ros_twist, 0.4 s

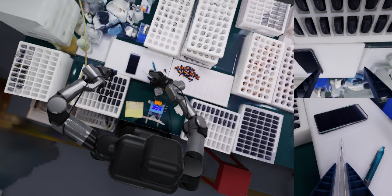R 472 112 60, 23 66 -71, 94 -34 -1, 20. L 428 399 140, 34 0 -94, 0 100 0, 89. Camera 245 76 1287, 5 1 -100, 27 -96 1

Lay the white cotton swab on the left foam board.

right_twist: {linear: {x: -0.071, y: -0.076, z: 0.130}, angular: {x: -0.12, y: 0.09, z: -0.18}}
right_gripper: {position: 0.021}
left_twist: {linear: {x: 0.000, y: 0.000, z: 0.000}, angular: {x: 0.00, y: 0.00, z: 0.00}}
left_gripper: {position: 0.089}
